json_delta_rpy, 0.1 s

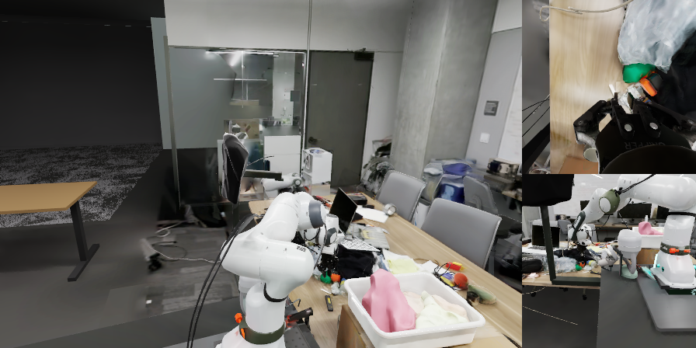R 500 527 83, -1 -1 -100, 98 19 -1, 25. Camera -202 -659 1029, 26 92 -28, 96 -27 0

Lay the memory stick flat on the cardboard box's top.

{"arm": {"position": {"x": 0.4, "y": 0.4, "z": -2.7}}}
